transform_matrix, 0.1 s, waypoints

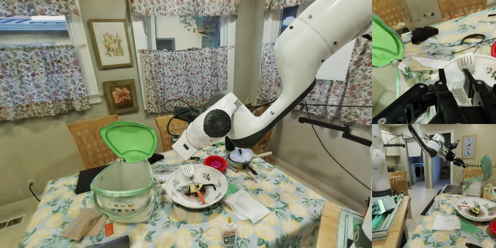R 625 68 366, 73 -41 -55, -59 -78 -21, 27. Camera 161 560 711, 63 -69 -36, -76 -65 -6
matrix: 0.344 -0.591 0.730 0.625 -0.474 -0.780 -0.408 0.068 0.811 -0.205 -0.548 0.366; gripper: 0.027

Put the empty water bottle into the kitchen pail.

matrix: 0.355 -0.366 0.860 0.641 -0.232 -0.926 -0.298 0.142 0.906 -0.094 -0.413 0.404; gripper: 0.000
